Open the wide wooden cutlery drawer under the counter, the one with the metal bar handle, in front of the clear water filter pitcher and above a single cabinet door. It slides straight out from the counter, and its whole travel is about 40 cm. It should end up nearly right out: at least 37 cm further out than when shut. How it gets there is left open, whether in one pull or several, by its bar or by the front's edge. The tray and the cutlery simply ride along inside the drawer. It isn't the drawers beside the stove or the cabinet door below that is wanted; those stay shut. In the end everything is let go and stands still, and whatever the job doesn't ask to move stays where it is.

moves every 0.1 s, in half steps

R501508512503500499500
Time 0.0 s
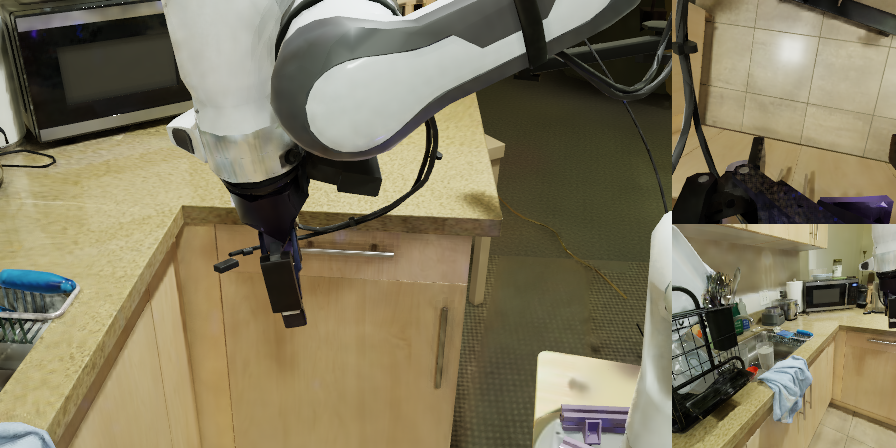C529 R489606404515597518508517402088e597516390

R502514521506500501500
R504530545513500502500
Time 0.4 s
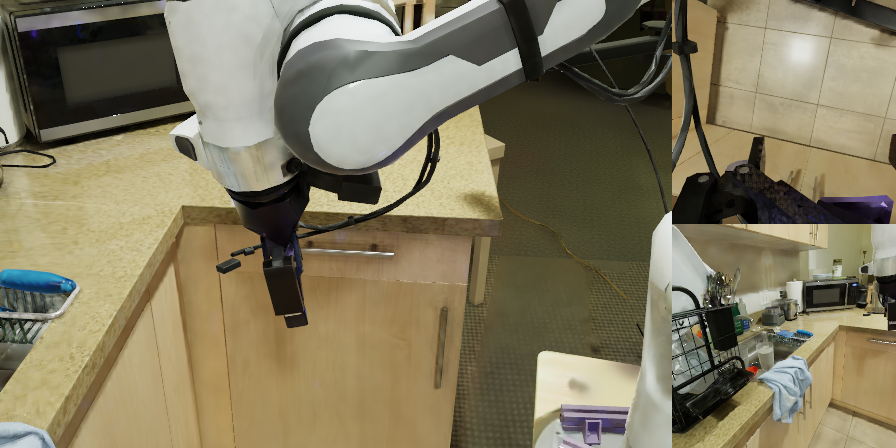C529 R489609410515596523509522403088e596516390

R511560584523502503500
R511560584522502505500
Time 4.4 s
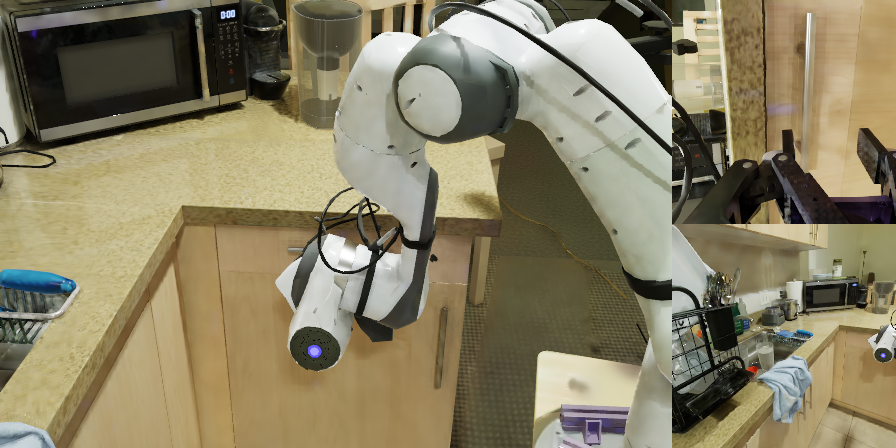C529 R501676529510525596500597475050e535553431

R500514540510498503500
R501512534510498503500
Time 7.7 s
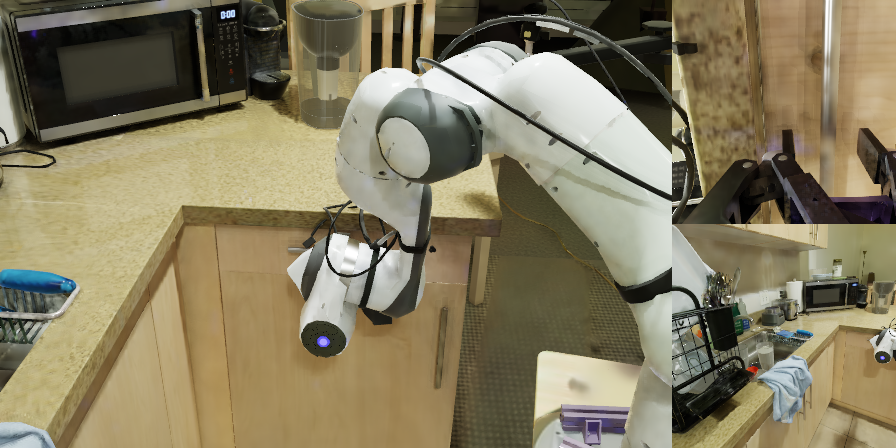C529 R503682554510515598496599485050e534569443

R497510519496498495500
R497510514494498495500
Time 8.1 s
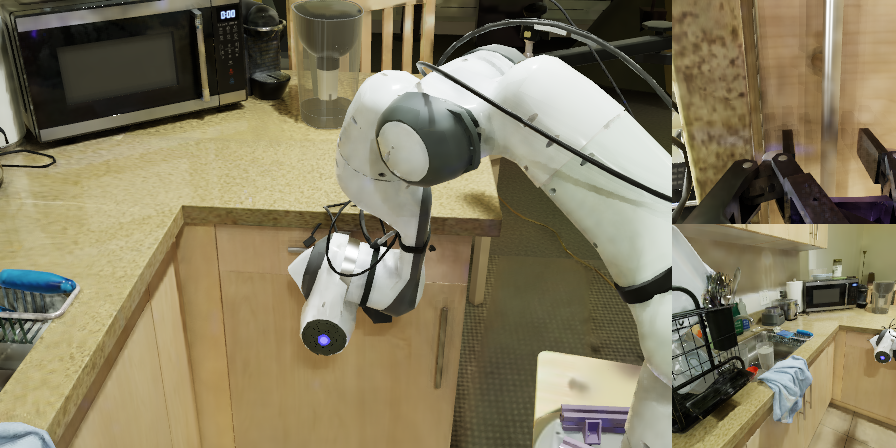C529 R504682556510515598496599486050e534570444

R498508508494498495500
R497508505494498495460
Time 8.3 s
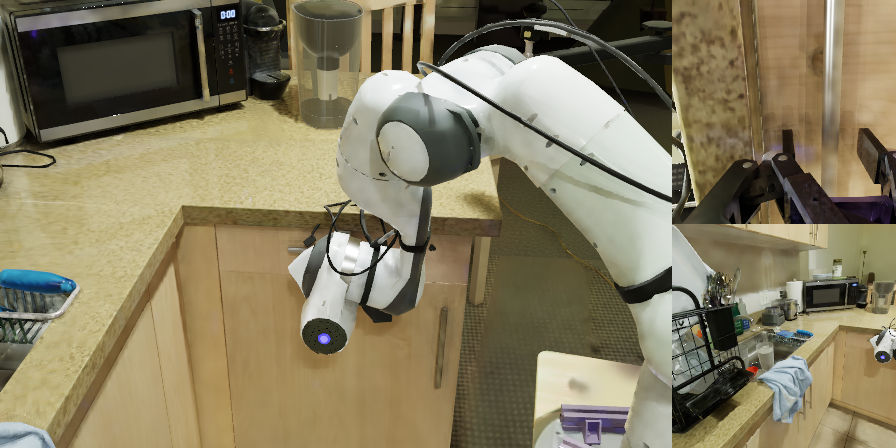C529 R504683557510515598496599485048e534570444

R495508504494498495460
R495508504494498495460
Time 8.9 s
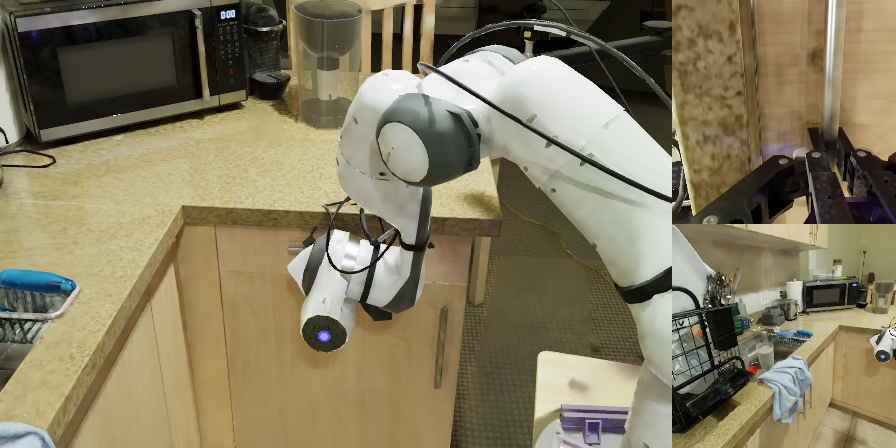C529 R503683557510516598498599484013e534570444

R500500496498498499488
R500500496498498499488
R500500496
R499498484
R498496474
R497496449
R494498423
R492498393
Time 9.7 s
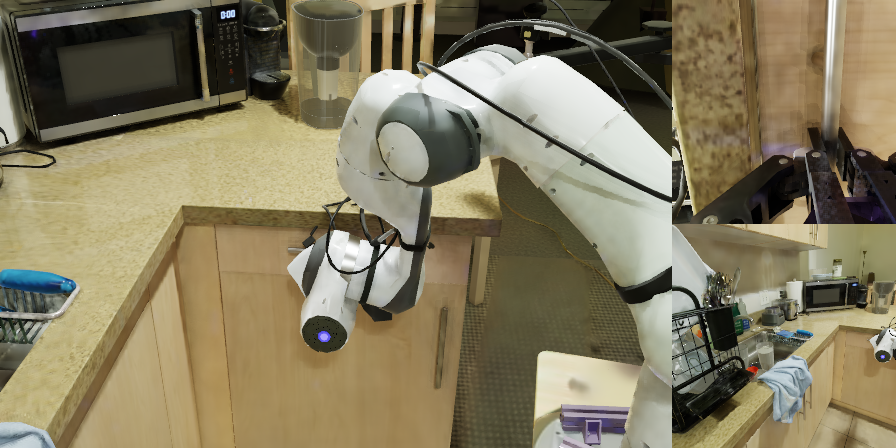C529 R503683556510516598498599484013e534570443

R488498366
R488498348
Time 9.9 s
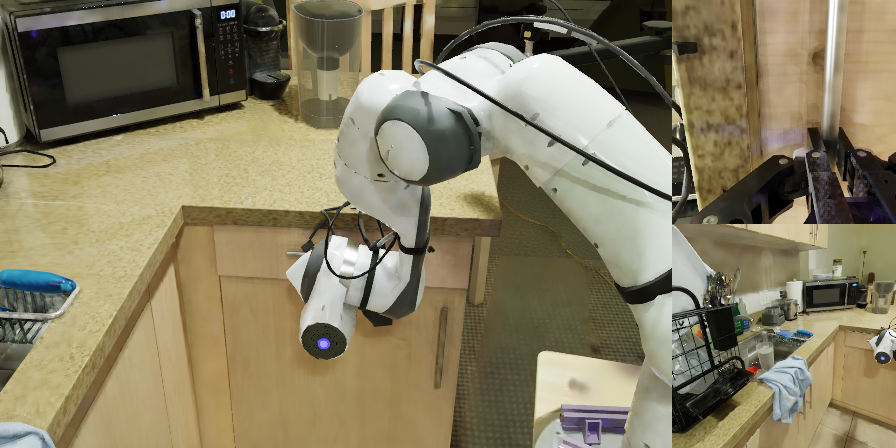C529 R503683551510516598499599484013e533568441

R486498338
R486498338
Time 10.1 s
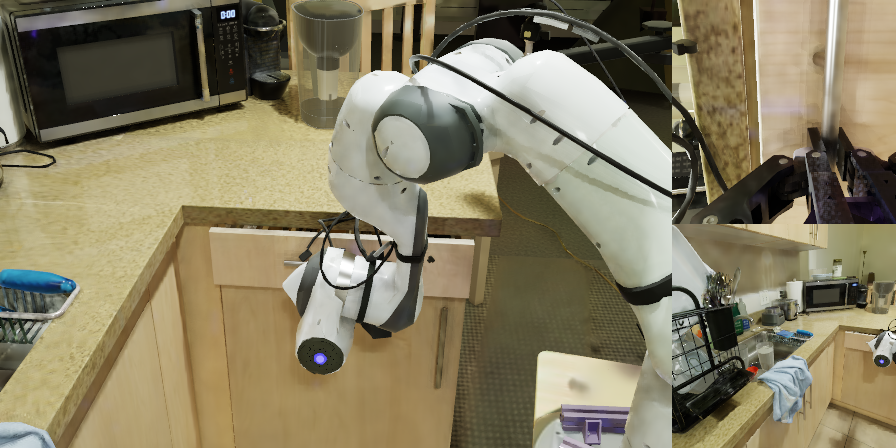C529 R502683542510516598499599484013e532566438

R486498347
R488498357
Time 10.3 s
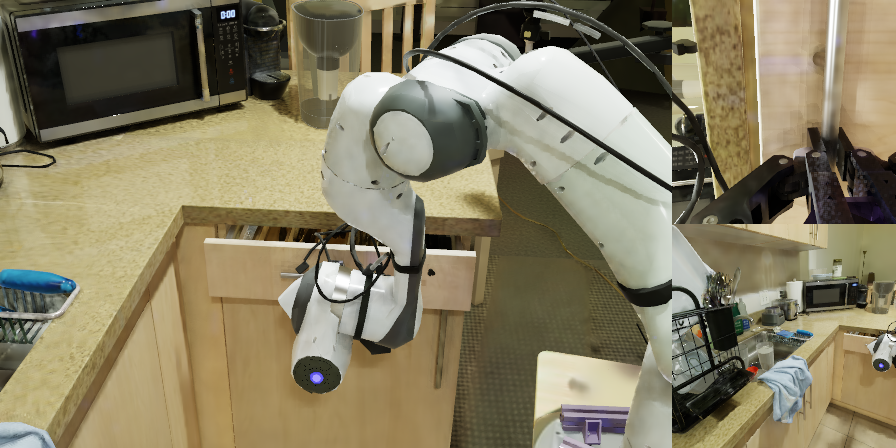C529 R501683532510516598499599484013e530563434

R489498368
R490498380
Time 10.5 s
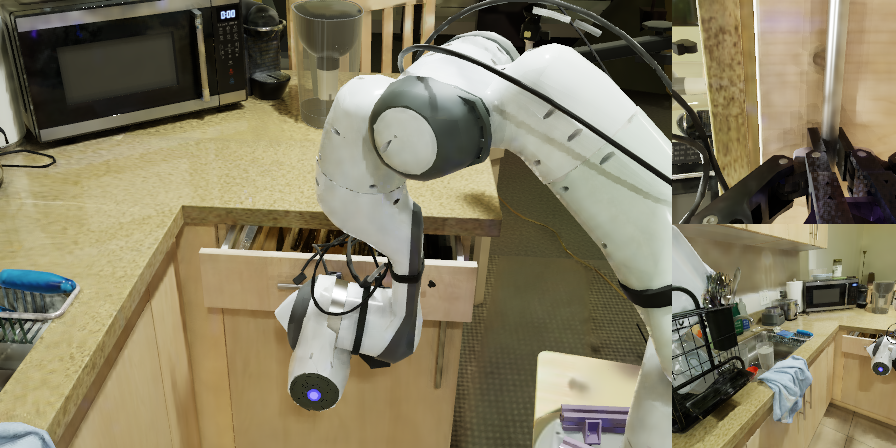C529 R500683524510516598500599484013e529562431

R490498383
R490498380
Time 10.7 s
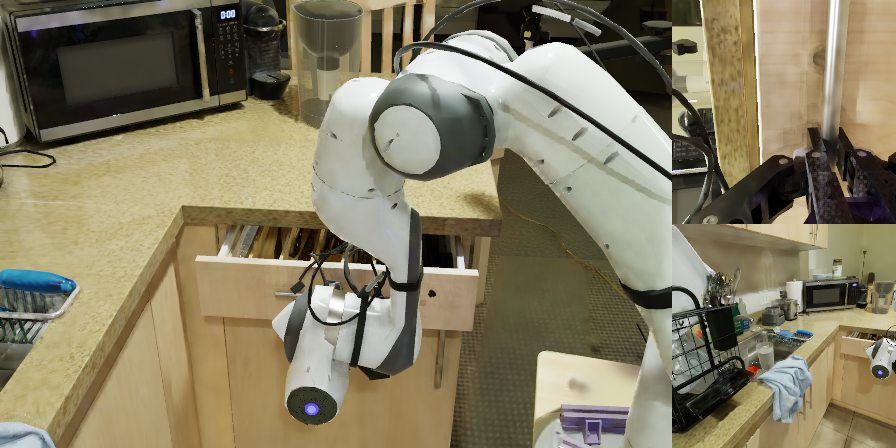C529 R500684518510516598500599484013e528561428

R490498378
R490498376
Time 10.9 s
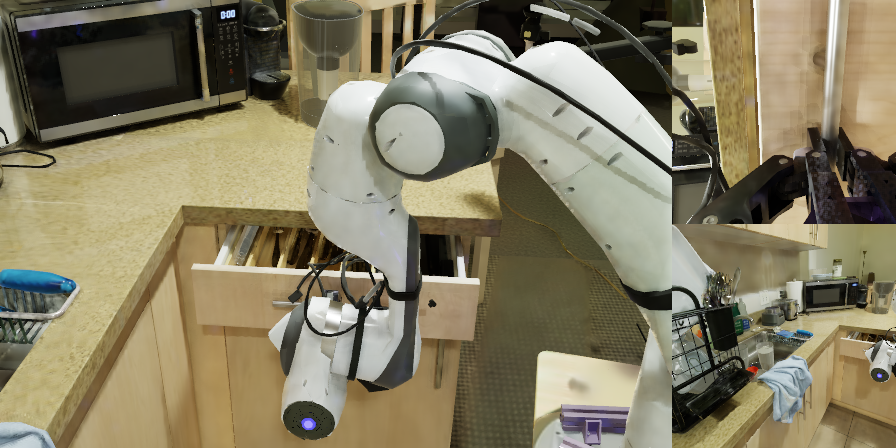C529 R499684511510516598500599484013e527560425

R489498373
R490498376
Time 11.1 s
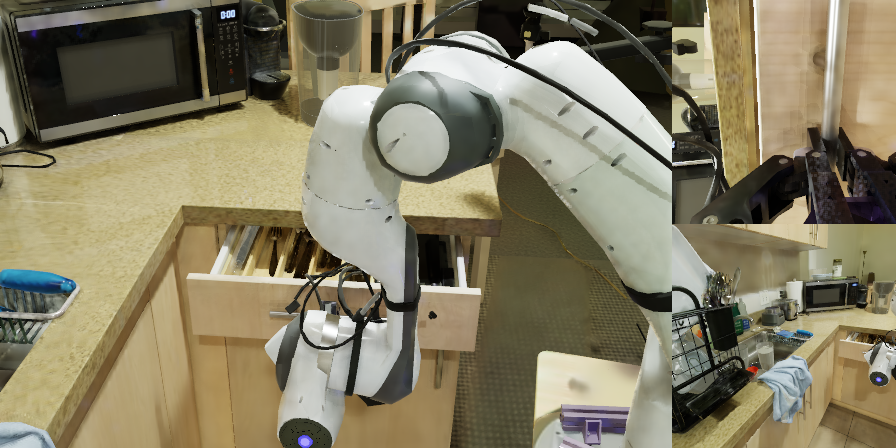C529 R498684503510516598500599484013e527559422

R489498377
R489498377
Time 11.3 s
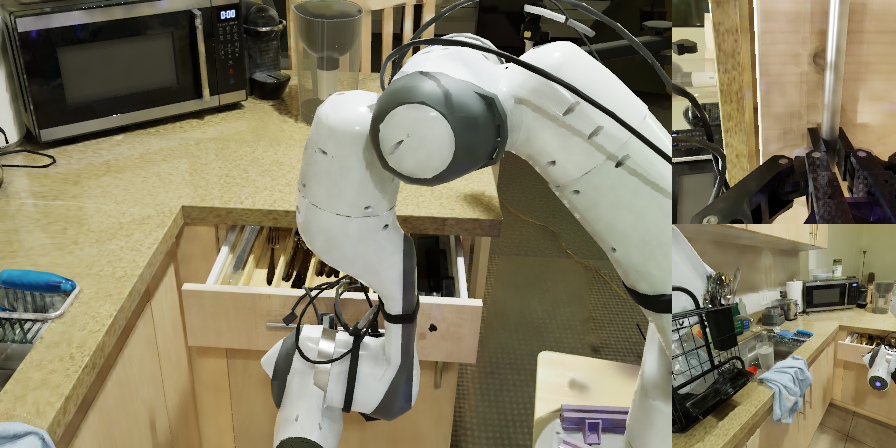C529 R498684496510516598500599484013e526558419

R490498383
R490498383
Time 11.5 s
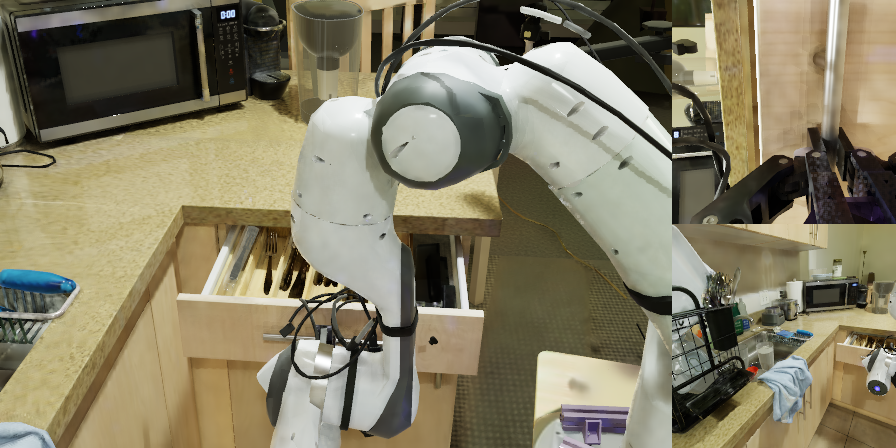C529 R497684488510516598500599484013e525558416

R490498383
R490498387
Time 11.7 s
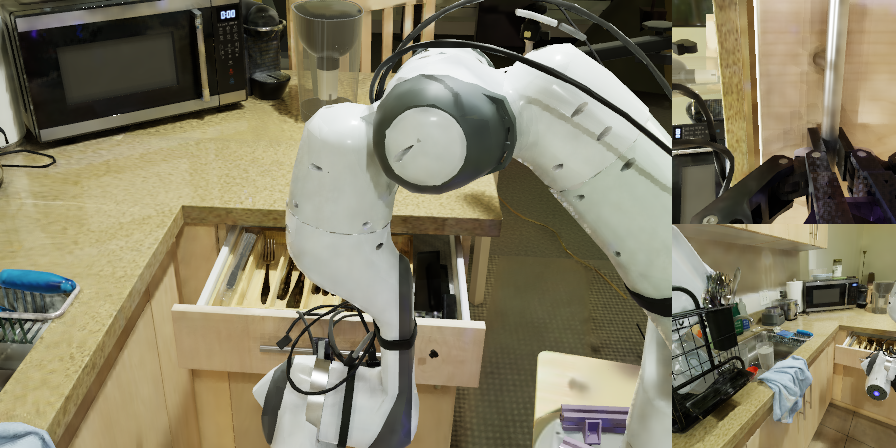C529 R496684481510516598500599484013e524558413

R490498392
R491496403
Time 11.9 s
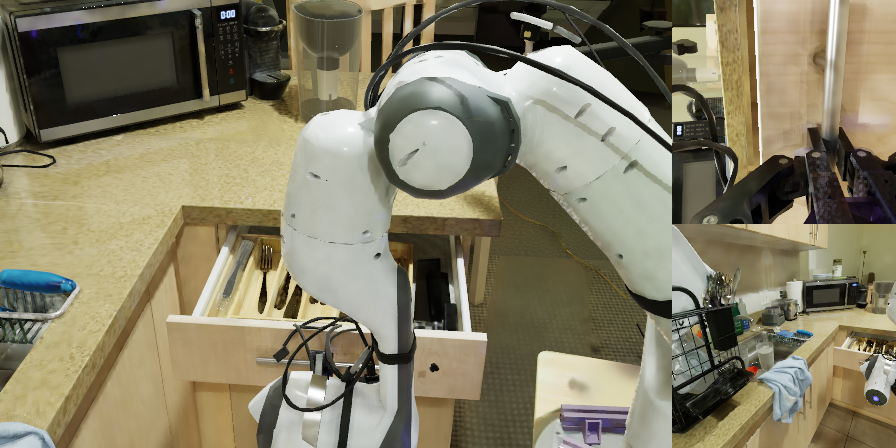C529 R495684474510516598500599484013e523558410

R492496419
R493496434
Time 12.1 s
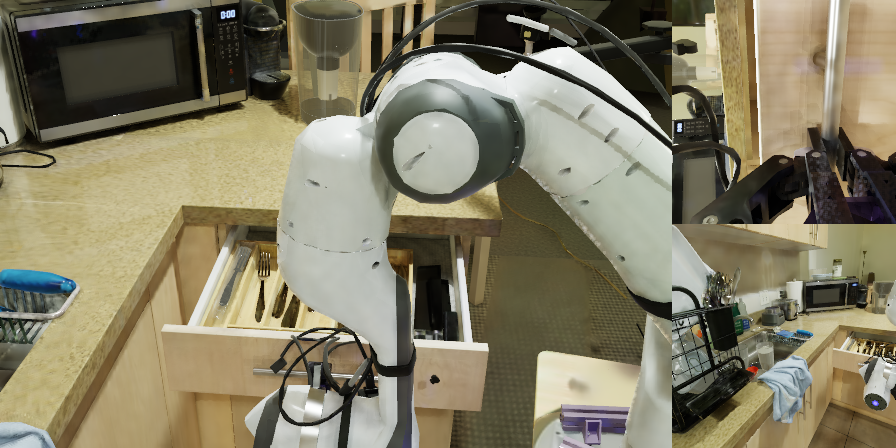C529 R495684468510516598500599483013e523558408

R495496448
R497496458
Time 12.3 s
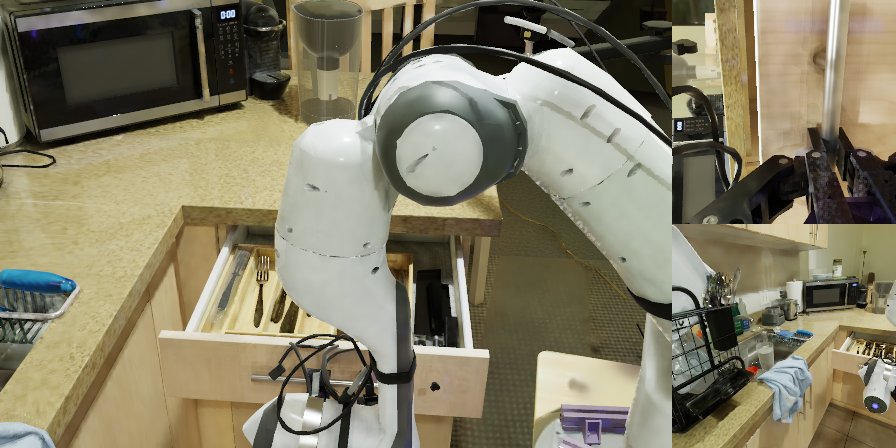C529 R495685465510517598500599483013e523558406

R497496462
R497496471
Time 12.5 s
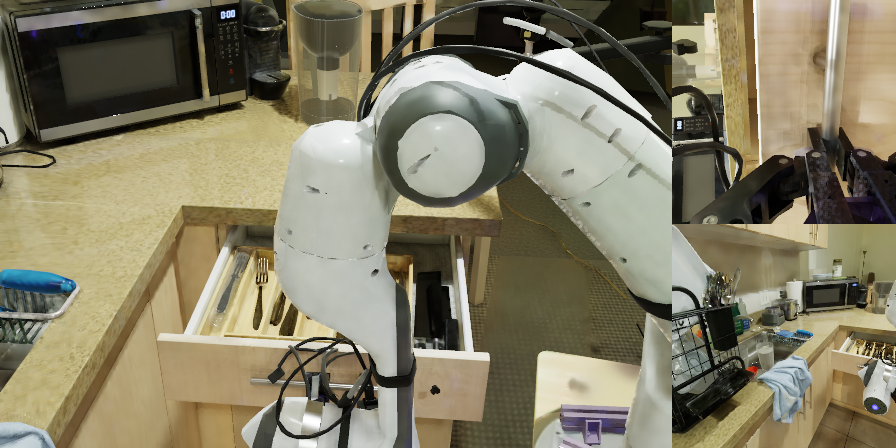C529 R494685463510517598500599483013e522558406

R497496471
R498496470
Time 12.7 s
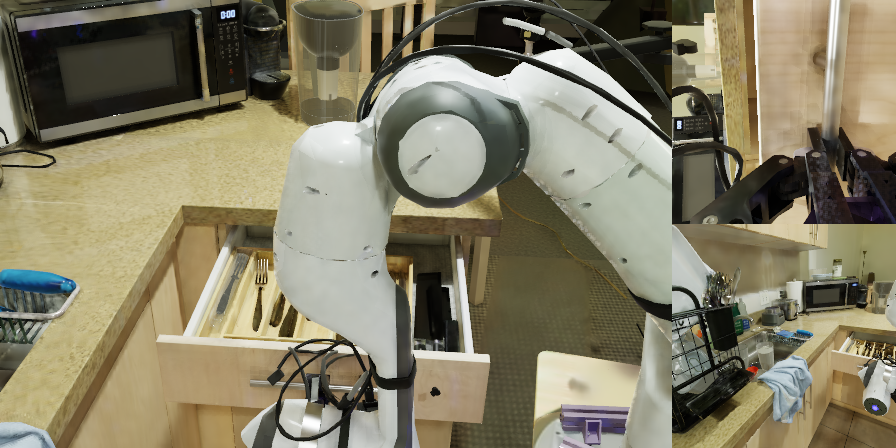C529 R494685462510517598500599483013e522558405

R497496467
R497496467
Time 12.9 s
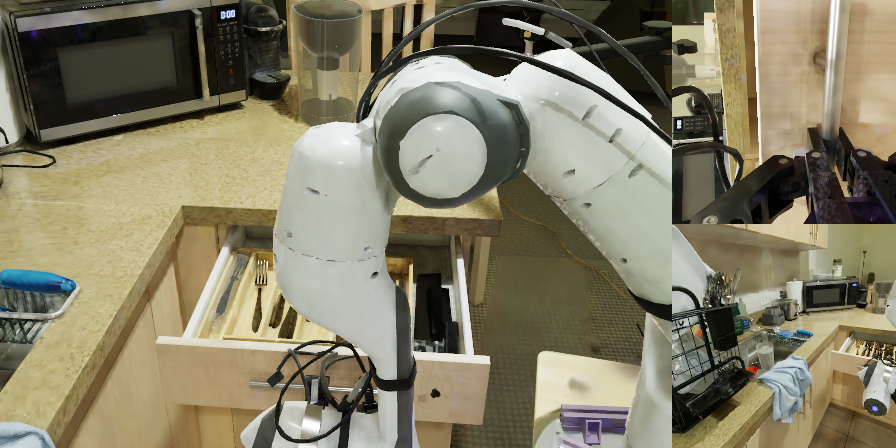C529 R494685461510517598500598483013e522558405

R497496467
R498496472
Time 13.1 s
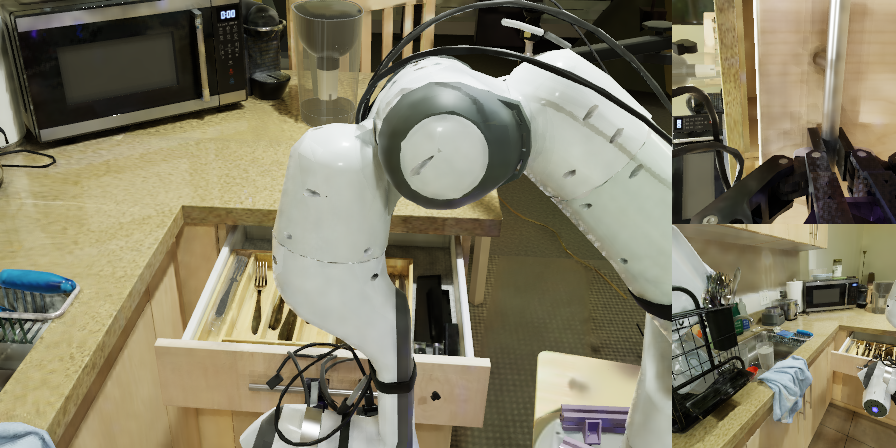C529 R494685460510517598500598483013e522558404

R498496479
R499496484
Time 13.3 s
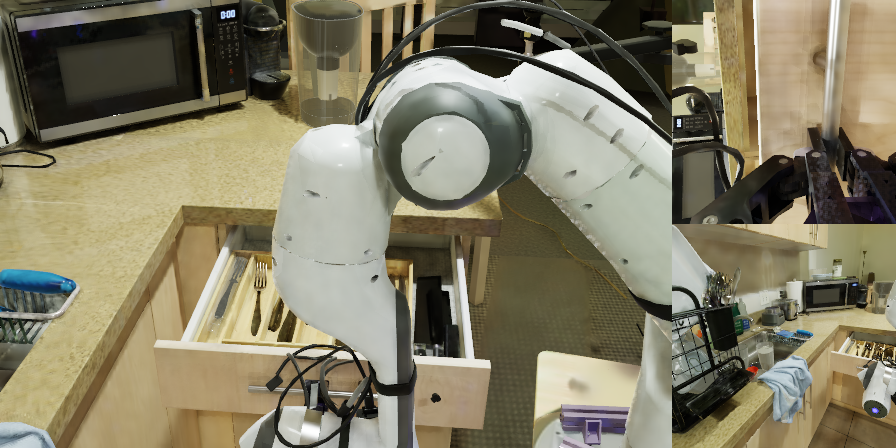C529 R494685459510517598500598482013e522558404

R498496486
R500496487
R500496487
R500496487
R499496488
R499496488
R499496488
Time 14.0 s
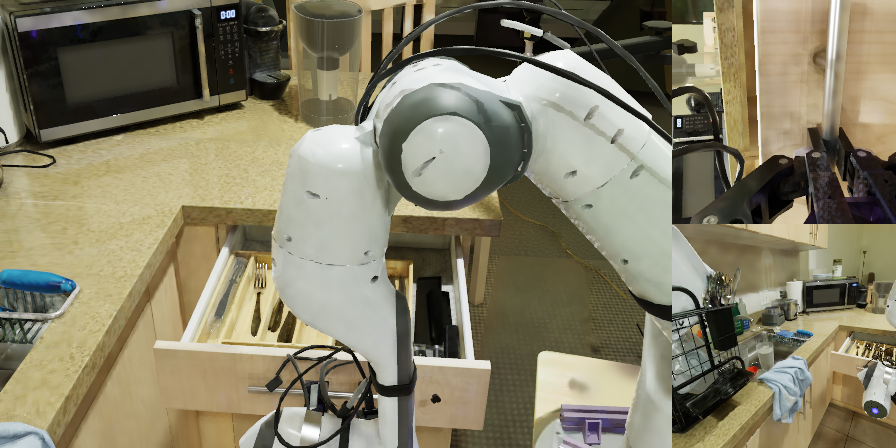C529 R494685459509517598500598482013e522558404

R499494488501500503540
R499494488501500503540
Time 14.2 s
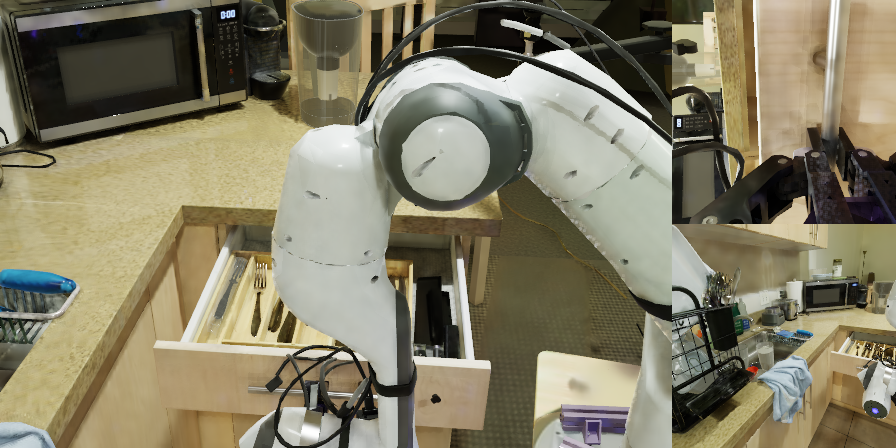C529 R494685459509518598500598482018e522558404

R499494488501502503540
R504494493501502503540
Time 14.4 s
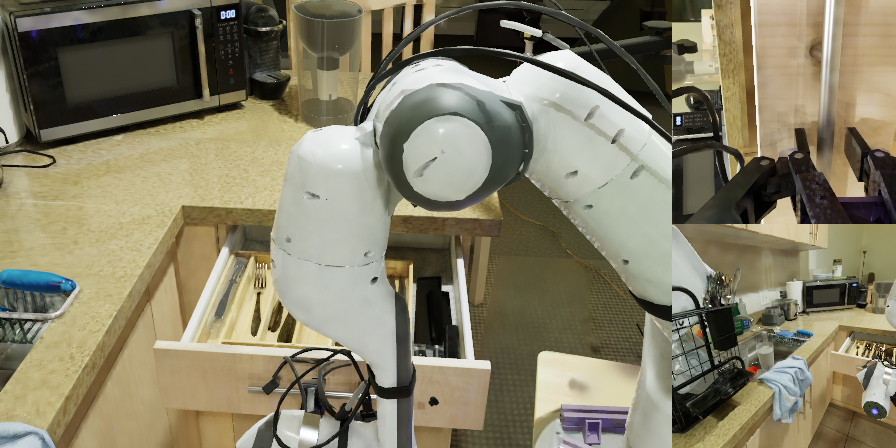C529 R493685457508518598499598482036e522558403

R508494493502502501540
R509492491503502499540
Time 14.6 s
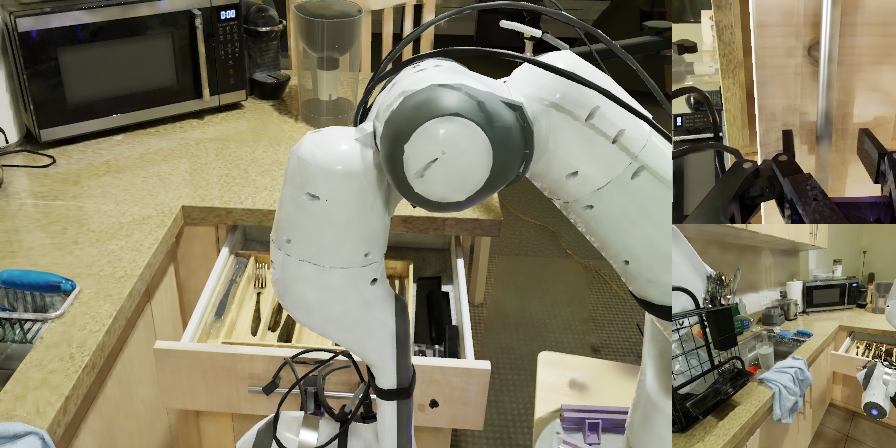C529 R493685457509518598499598482054e522558403

R507488477503502499538
R505486460503502499529
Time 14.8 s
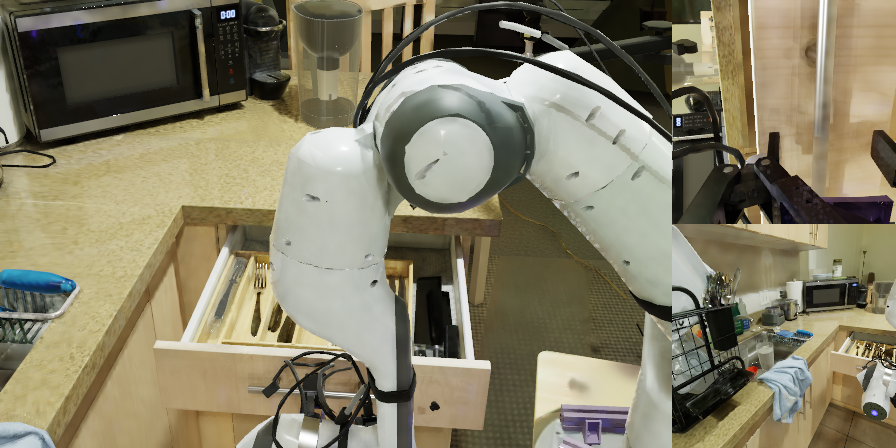C529 R493685455509518598499598482072e522558402

R501482449503502499520
R501478446504502500511
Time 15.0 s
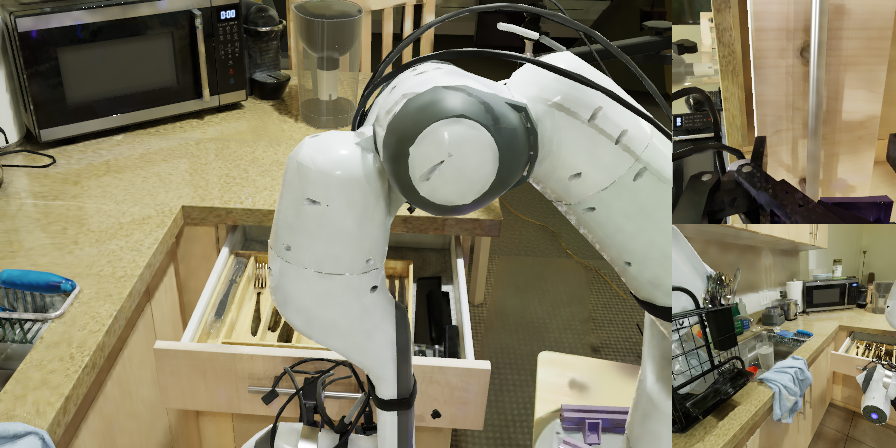C529 R493685451509519598498598481087e522558400

R499478454
R501480467
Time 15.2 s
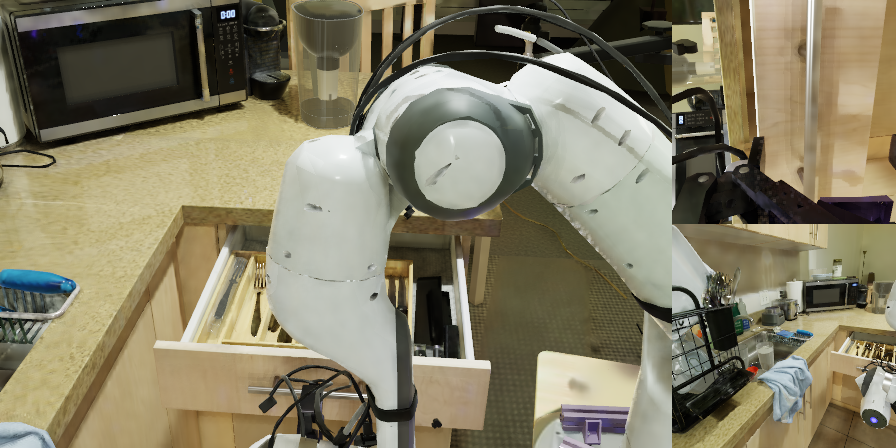C529 R492684447509518598498598482088e522558398

R501480476
R503482481
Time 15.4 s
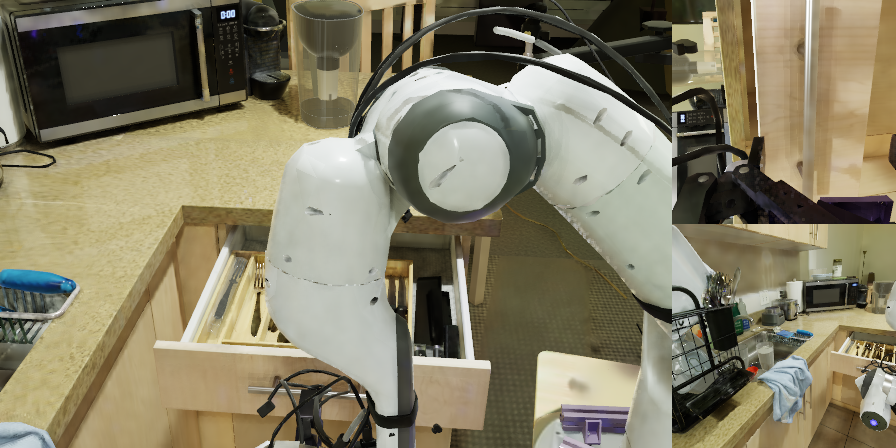C529 R492684444509518598498598482088e522558397

R503482486
R503482486
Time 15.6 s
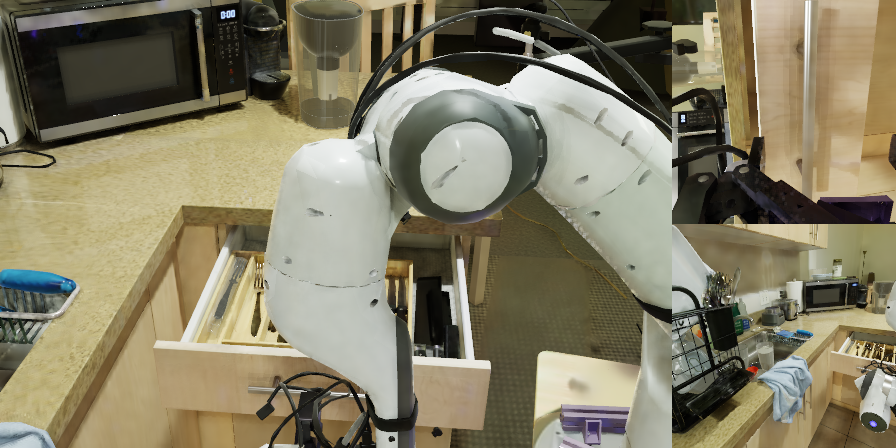C529 R492683443509518598498598482088e522558396

R504484488
R504484488
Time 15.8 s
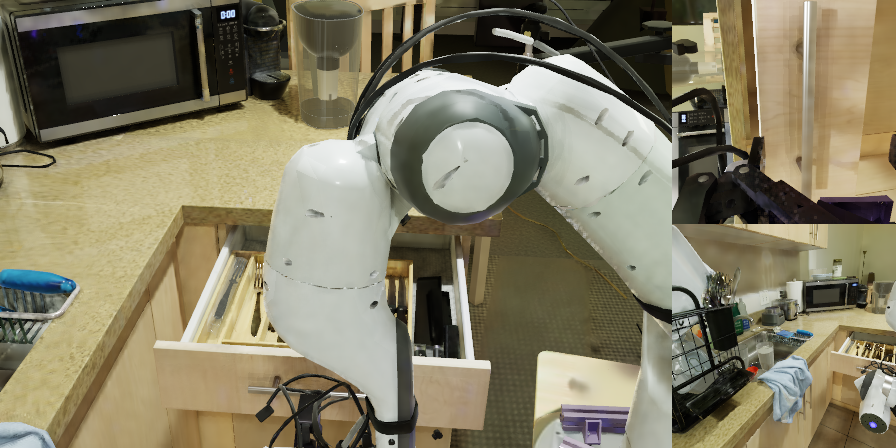C529 R492683442509518598498598482088e522558396

R504482488
R504484493
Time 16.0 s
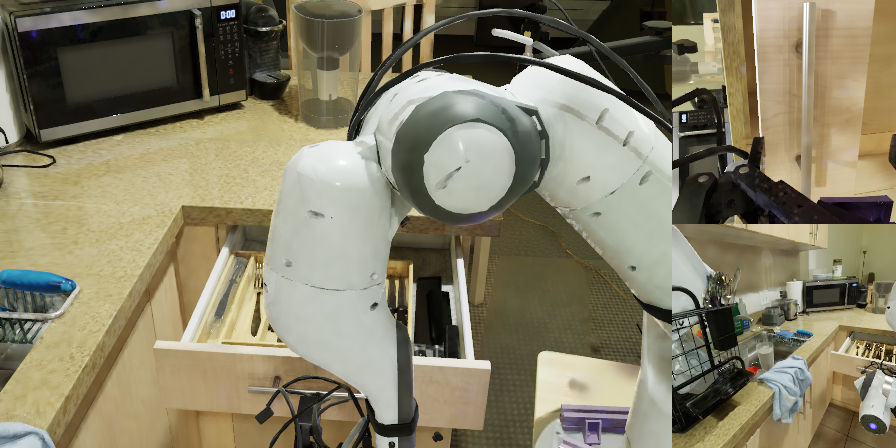C529 R492683441509518598498598482088e522558395

R504484497
R504484500
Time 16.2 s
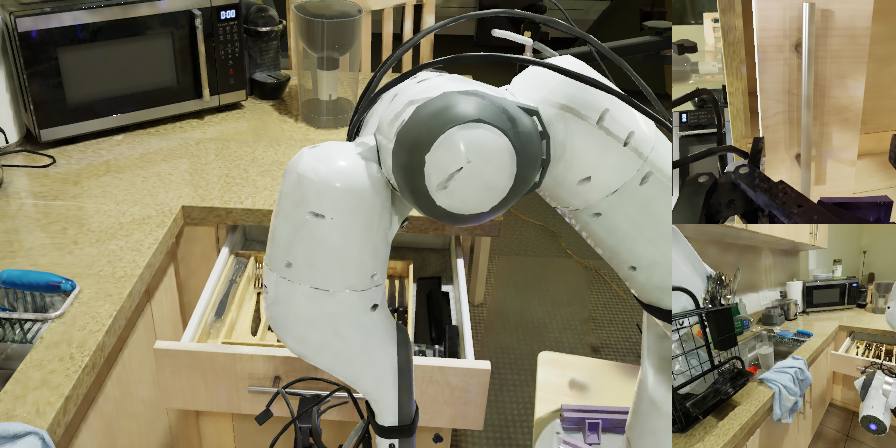C529 R492683440509518598498598482088e522558395

R504486502
R504486502
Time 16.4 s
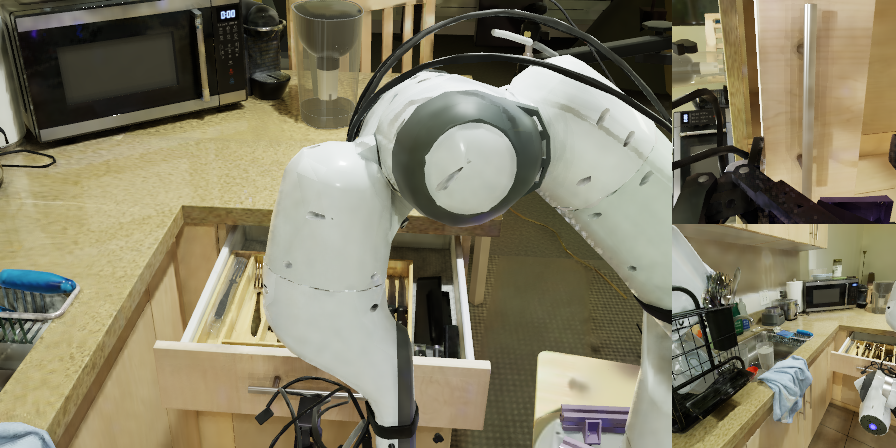C529 R492682440509518598498598483088e522558395

R504488502
R502490501
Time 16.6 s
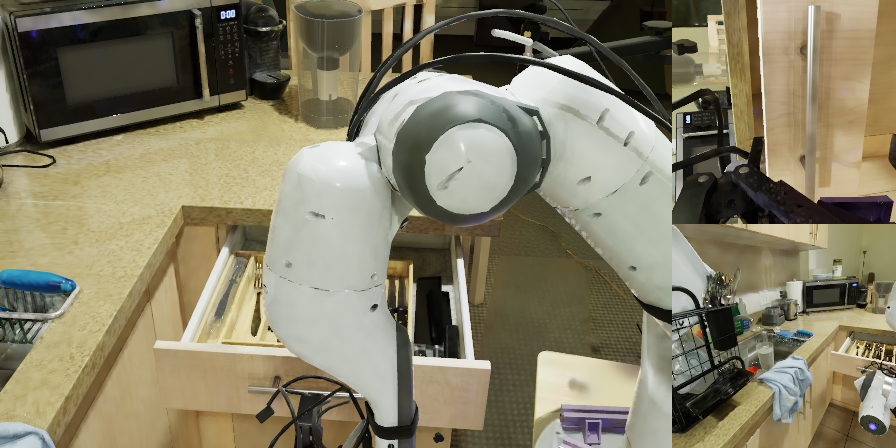C529 R492682440510517598498599483088e522558395

R500492500
R500494500
